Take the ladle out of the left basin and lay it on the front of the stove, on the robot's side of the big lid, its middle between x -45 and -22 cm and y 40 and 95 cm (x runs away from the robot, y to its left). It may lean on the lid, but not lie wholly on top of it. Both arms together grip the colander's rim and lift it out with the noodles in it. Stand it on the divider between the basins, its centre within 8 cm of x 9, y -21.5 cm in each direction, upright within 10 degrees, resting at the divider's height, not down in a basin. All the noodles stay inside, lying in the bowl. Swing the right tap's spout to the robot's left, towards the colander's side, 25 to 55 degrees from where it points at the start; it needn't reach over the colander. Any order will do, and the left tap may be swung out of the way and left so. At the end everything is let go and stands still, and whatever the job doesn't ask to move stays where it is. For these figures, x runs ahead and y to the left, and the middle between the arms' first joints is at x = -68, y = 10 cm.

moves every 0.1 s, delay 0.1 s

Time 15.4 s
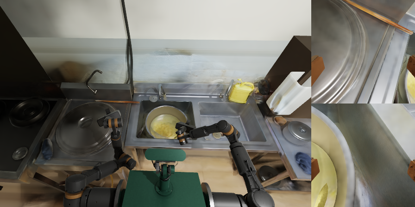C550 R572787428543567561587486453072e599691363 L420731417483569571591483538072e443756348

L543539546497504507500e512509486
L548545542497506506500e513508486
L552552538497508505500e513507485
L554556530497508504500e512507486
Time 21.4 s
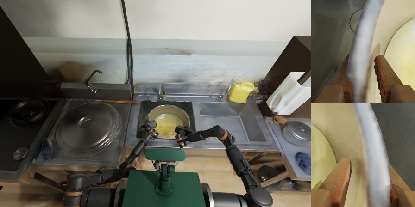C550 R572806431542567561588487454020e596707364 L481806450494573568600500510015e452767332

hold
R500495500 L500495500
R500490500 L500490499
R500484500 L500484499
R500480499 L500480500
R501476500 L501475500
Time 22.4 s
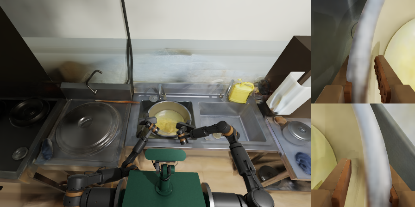C550 R573791431542567561588487454019e599694364 L482792449494573568599499510015e456763333

R515467499 L516466499501500496490
R516466497 L517465497501500496490
R516465496 L518464496501500496490
R514466496 L516464496501500496490
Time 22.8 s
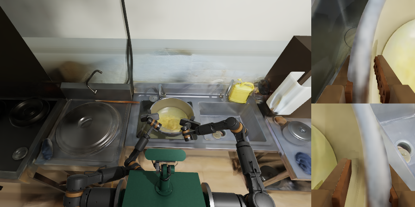C550 R580775430542567561588487454019e607681362 L489776448498573568599493510014e461756335

R512466496 L514464496501500496490
R509467496 L510466497501500496490
R505469497 L507468497501500496490
R504472498 L506470497501500496490
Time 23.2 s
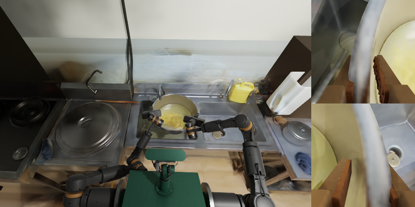C550 R584761428542567561588487454019e613670358 L493762446502573569599487510013e465750336

R503475498 L505474499501500497490e499490509
R502480499 L504479499e496492510
R501483500 L502481500501500498490
R500488500 L502487500
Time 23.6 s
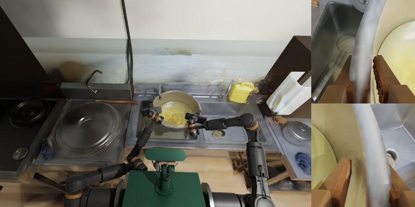C550 R586751427542567561588487454019e616664355 L495752445505572569598484510013e466747339

R500492500 L502491500
R500496500 L501495500
L501498501
hold
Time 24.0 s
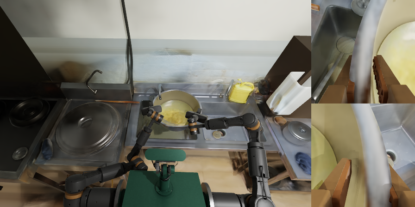C550 R586748427542567561588487454019e617662354 L495749445505572569598483510012e466745339

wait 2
R506501500 L507499499500500498490
R512501501 L513499499500499496490
R509500501 L510499499501499497490
R508501501 L510499499501500497490
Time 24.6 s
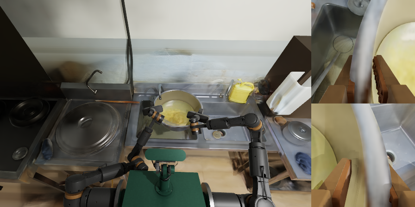C550 R588748427542567561588487454019e619662354 L497749445507572569598481511012e467744339

R512502501501499501490 L513499500501500496490e498502501
R514502501 L515498500502499496490e497502502
R511501501 L512498500502500497490
R511501502 L511499500501500496490
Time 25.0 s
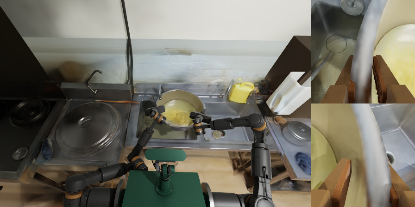C550 R594749427541567562588488454019e623661352 L503748445510570571596475511011e467745339

R513501503501499501490 L514499500501499496490
R514501503 L516499501501499496490
R514502502 L515499501501499495490
R510501502 L510499500501499496490e496501503
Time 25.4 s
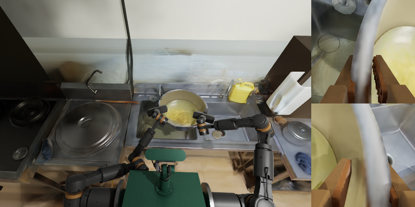C550 R598749428540566563589489455019e628661351 L508748445513569572595471511012e468744338

R510500503 L510499501501500497490e495501504
R512500504501499501490 L513499503501500496490
R514500504 L515499502501499495490
R514500503 L514499502501499495490
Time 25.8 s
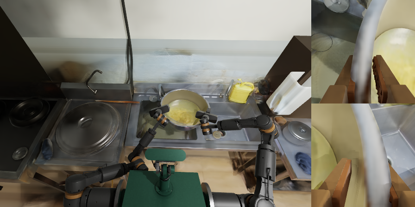C550 R603749430540566564589489456019e632661350 L513748445516567573593465511012e468744339

R513500504 L514499502501500495490
R508500503 L509499501500500497490
R509500503 L508499501500499497490e496499505
R511500504500499500490 L512498502501499496490e496499505
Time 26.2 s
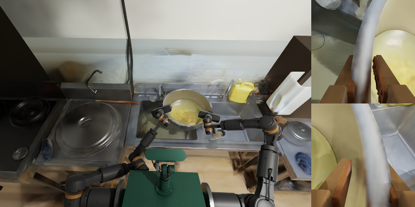C550 R608749431539566564589489456019e636661349 L518748446519565573591460512012e469743338

R513499505 L514499503501500496490
R514499504 L514499503501500495490
R513499504 L513498503501499495490
R509499503 L509499501500499497490
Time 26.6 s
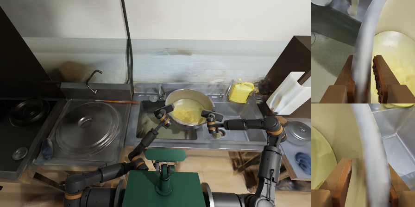C550 R614749433539566564590489457019e640661347 L524748447523563574588454512012e468742339

R509500503 L509498501500499497490
R512500505500499500490 L512498503501499495490e497498504
R514499505 L515498503501499494490e497498504
R514499504 L514498503501499495490
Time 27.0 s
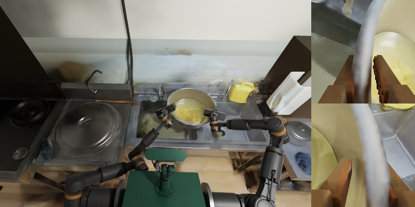C550 R618748434538566565590490458019e643662346 L528748448525561575586450513013e468741340

R513500504 L513498503501499495490
R509500503500499500490 L510498501500500496490
R509500503 L510498501500500496490
R512500504 L513498502501499495490
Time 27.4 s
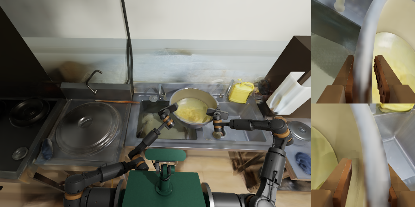C550 R623748436537566565590490458019e646662344 L532748449527560575583446513014e469740340

R513500504 L514499502501499494490
R513501504 L514499502501499494490
R510500503500499500490 L510498501500499496490
R510500502 L510498500500500497490e497497505
